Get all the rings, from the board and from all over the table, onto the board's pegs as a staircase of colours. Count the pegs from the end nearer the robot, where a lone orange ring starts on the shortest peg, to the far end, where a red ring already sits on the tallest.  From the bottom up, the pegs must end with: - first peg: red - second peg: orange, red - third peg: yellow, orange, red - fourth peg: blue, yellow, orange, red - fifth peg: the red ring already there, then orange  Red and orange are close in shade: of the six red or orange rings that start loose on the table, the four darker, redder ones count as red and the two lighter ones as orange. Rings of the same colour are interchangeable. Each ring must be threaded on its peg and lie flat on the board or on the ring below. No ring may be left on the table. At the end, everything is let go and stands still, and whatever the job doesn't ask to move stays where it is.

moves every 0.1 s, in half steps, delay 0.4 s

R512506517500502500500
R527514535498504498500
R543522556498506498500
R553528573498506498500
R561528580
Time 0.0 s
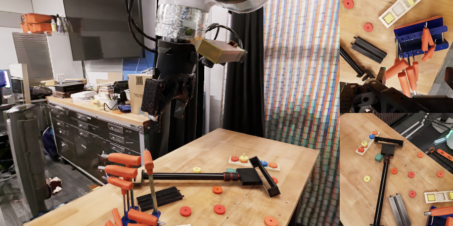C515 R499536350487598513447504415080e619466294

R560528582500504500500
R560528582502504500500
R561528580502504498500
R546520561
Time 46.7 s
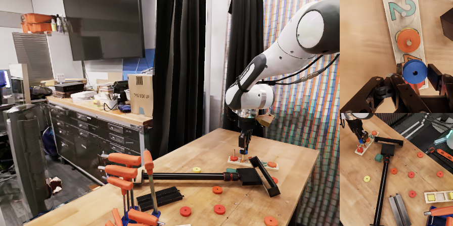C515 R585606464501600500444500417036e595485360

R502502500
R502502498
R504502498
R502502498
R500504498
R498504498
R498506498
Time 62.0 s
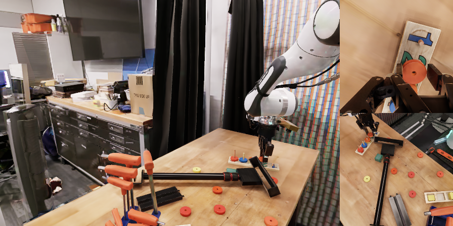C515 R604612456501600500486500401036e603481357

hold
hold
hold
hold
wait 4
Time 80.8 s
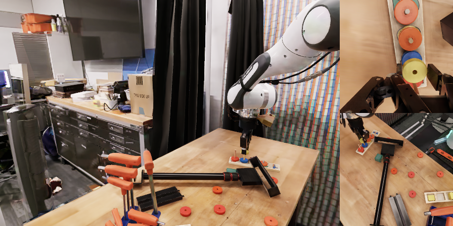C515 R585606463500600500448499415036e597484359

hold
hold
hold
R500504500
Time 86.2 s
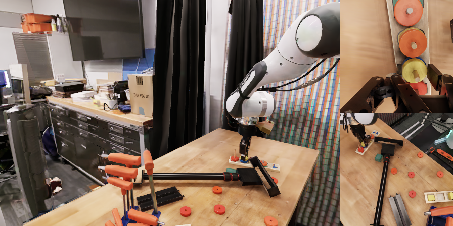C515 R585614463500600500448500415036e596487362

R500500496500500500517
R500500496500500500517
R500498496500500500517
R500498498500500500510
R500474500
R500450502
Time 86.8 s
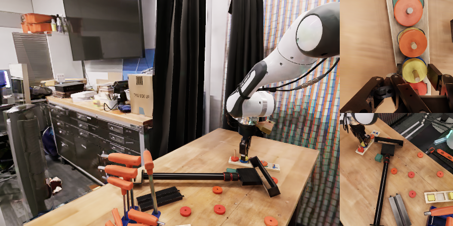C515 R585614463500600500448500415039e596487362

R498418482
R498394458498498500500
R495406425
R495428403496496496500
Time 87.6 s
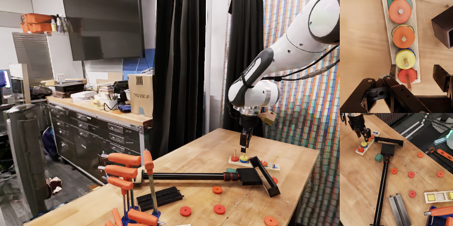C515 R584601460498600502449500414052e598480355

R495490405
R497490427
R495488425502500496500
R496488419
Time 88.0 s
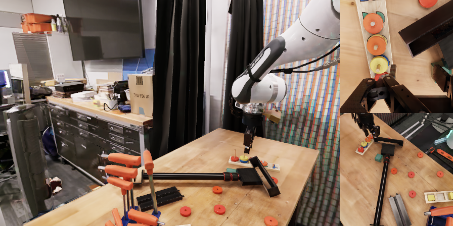C515 R582597446498600499452498412052e600473344

R495490409
R497490429
R495488427502500496500
R493488423
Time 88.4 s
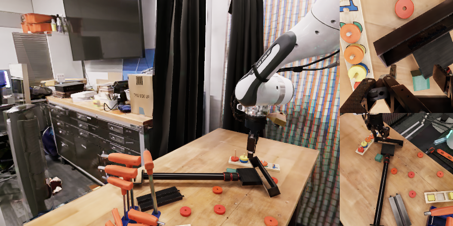C515 R581597434498600499453498412052e602469336

R492490413504500496500
R494490433
R495488429504500496500
R493488425
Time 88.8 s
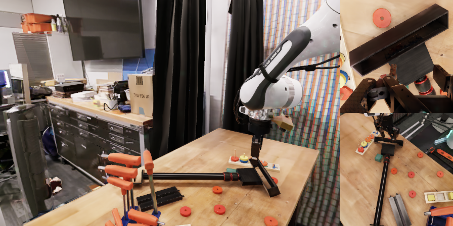C515 R580597424498600498454498411052e604467328

R492488415504500496500
R492488435
R492488433
R493488429504502498500
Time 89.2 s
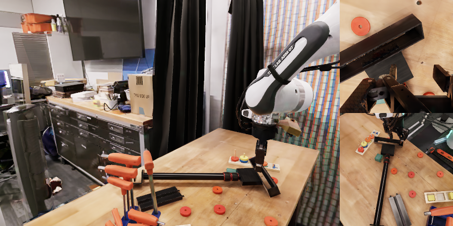C515 R579597411498600498456498410052e607465318

R490490417
R492490437
R490494435504502498500
R488498433504500498500
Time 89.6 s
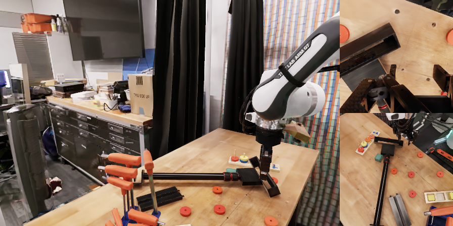C515 R577597399499600498458498409052e610464309

R487502428
R487500443
R488506455
R489510467504502500500
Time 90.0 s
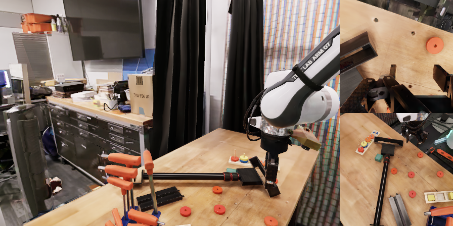C515 R576598388499600498459498409052e613464300

R488514475
R488514479
R485512485
R485506492
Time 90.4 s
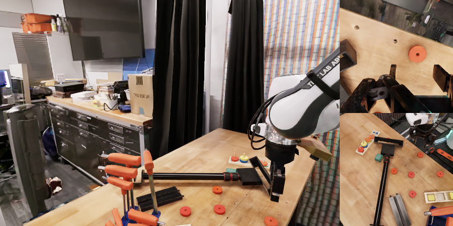C515 R576600378500600498461499408052e616465293

R484504498
R486506503
R485508505
R485512507
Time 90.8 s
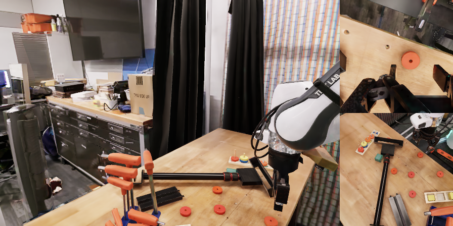C515 R576604374500600499462499408052e617466292

R483510506
R483506508
R483502508
R483500508
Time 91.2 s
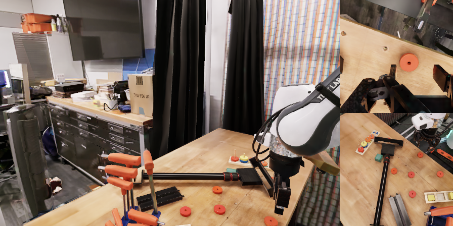C515 R576605373500600500462500408052e617466292

R483498508
R483496508
R485496509
R489496509
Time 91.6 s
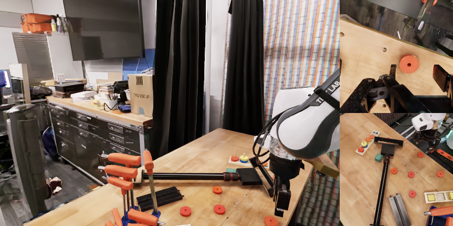C515 R576607373500600500462500408052e616465294

R495498508
R499500506
hold
hold
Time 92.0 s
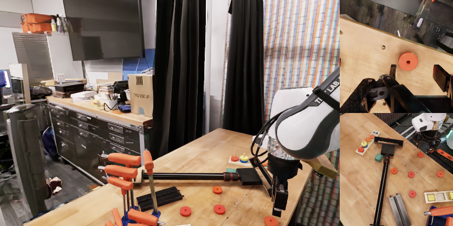C515 R575607373500600500460500408052e616465294

hold
hold
hold
hold
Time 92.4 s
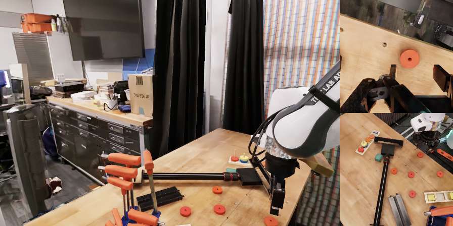C515 R574607374500600500460500409052e615465296

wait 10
R502516498
R500532498
R500532498
R500542502
R498544504
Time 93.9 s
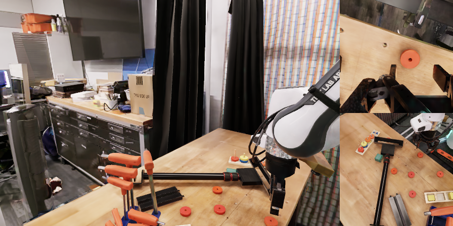C515 R574607374500600499459499409052e615465296

R498546504
R498544504
R498540504
R498530504
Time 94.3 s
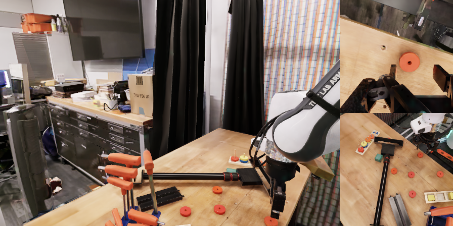C515 R574610373500600499460499408052e614464299

R498528504
R495526506
R495528506
R495526506
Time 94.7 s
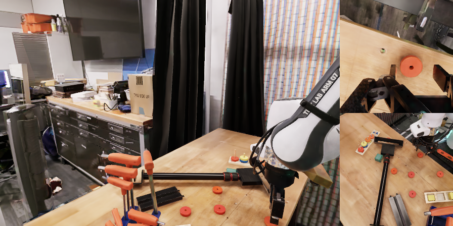C515 R574614373500600499460499408052e611464305

R498522504
R497516506
R495512506
R495510506
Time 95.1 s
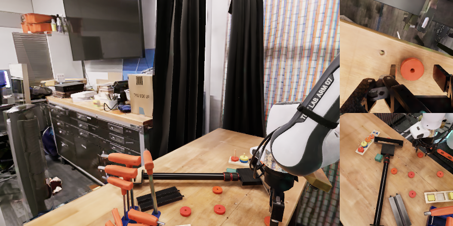C515 R574617373501600499460499408052e609464308

R495508506
R496508504
R498506504
R498504502
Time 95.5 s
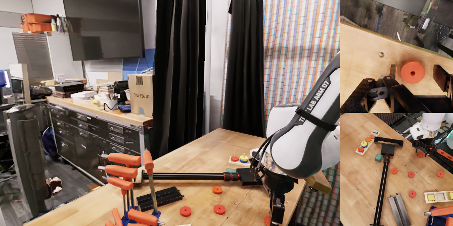C515 R575618373501600499460499408052e608464310

hold
hold
hold
hold
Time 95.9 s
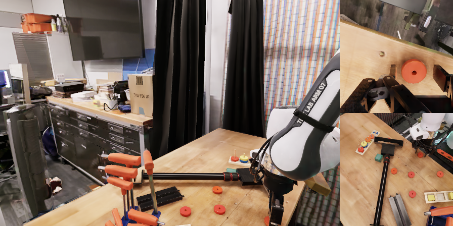C515 R574619374500600499460499409052e607464312

hold
hold
hold
R500498498500498500460
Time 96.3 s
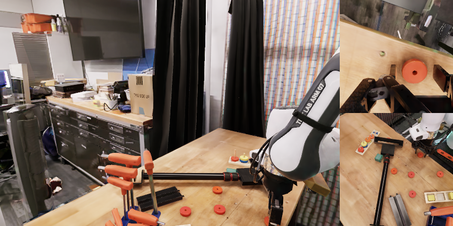C515 R574619374500600500460500409052e607464312

R500498498500498500460
R500498498500500500460
R500498498500500500460
R500500498500500500465
R500500498500500500465
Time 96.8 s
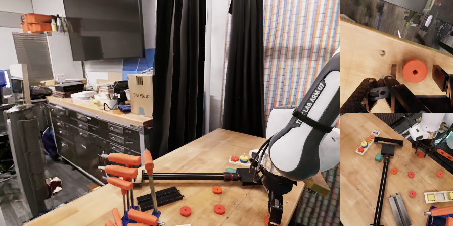C515 R574619374500600500460500408045e607464312

R500500498500500500465
hold
hold
hold
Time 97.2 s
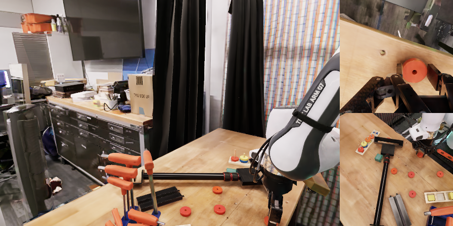C515 R574619374500600500460500408036e607464312

hold
R502476498
R502454500
R504414517
R505382533
R513376572
R524382603
R531418614
R535452614
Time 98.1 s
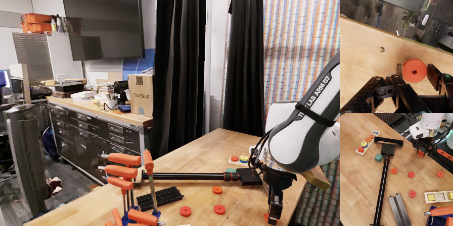C515 R573614374500600498460498408036e610464307

R534478610497500494490
R528498583497498492490
R526508587495498491490
R525510591495498491490
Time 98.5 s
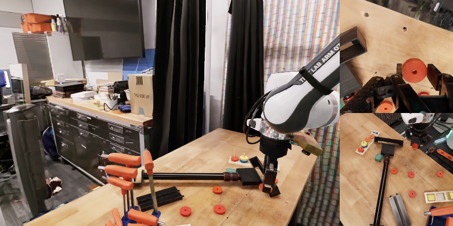C515 R573597387497600501460500408036e615465298

R528510603497498494490
R528508587497500494490
R528510589497500494490
R527510593497500494490
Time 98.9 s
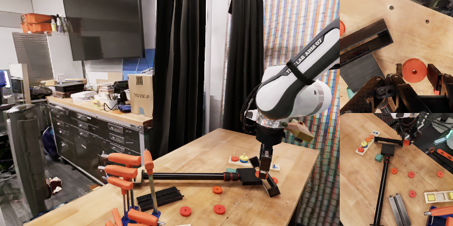C515 R575594399497600501460500408036e612464306

R526508603497500494490
R524510585494500495490
R524512587494500495490
R523512593494500497490
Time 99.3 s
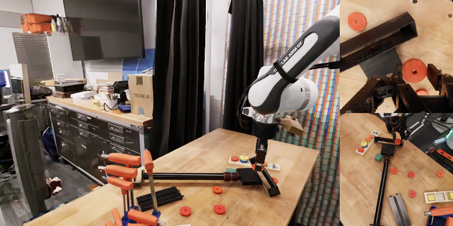C515 R577594409498600502460501408036e609464314

R524510603
R522510585
R522512588
R521514592
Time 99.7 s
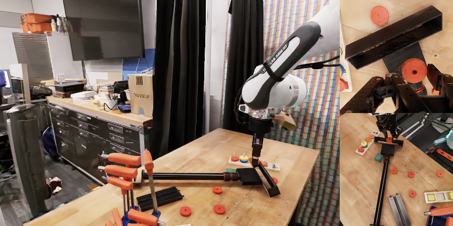C515 R579594422499600502460501408036e605466324

R522514603
R522514585
R524520589
R523522591
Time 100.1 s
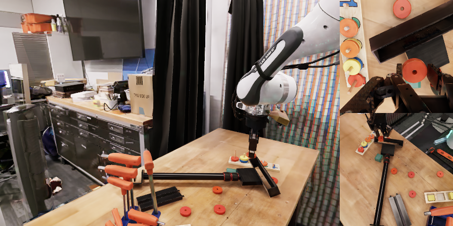C515 R580594433498600501460501408036e603468332

R523524595
R522522583
R521530570
R520536558
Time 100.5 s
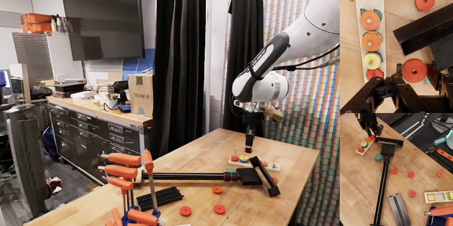C515 R581594444498600501460501408036e600472341

R519538550
R518536544
R516530538
R515524530
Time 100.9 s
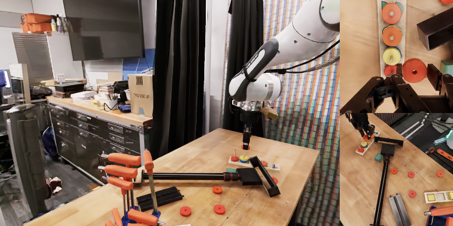C515 R583596456499600501460501408036e598477350

R514524519
R513524513
R513528509
R513530509
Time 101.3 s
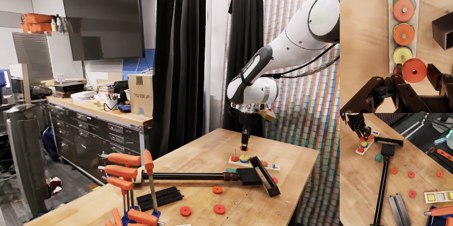C515 R583600461499600501460500408036e597480355

R513526509
R513522511
R513516513
R513514513
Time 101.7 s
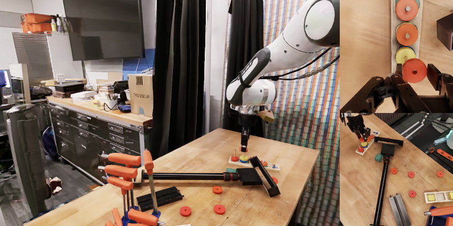C515 R584602462499600500460500408036e596482356

R513512513
R513512513
R511512511
R507510509
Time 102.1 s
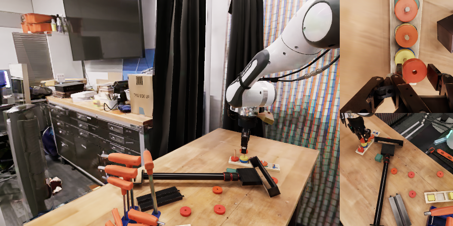C515 R584604461499600499460499408036e596482357

R502506504
hold
hold
hold
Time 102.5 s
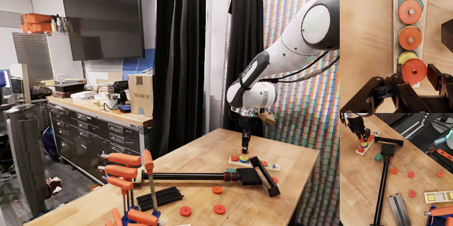C515 R585605463499600499460499408036e596483358

hold
hold
hold
hold
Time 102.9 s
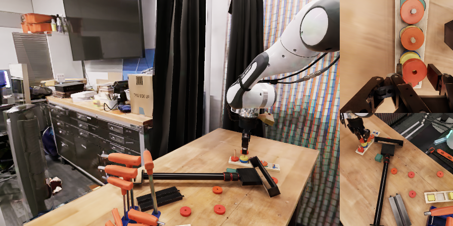C515 R585606463499600499460499408036e596484359

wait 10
R502498498
hold
R504500498
R504502498
R502504500
R502504500
R500504502
R500504502
R500504502
R500504502
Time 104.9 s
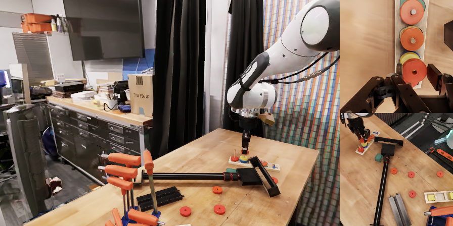C515 R585606463499600499460499408036e596484359

R500504502
R500504504
R500504504
R502504504
R502504502
R502504502
R500504502
R500506500
R500504502
R498504502
R498502502
R498504504
R498504504
R500504504
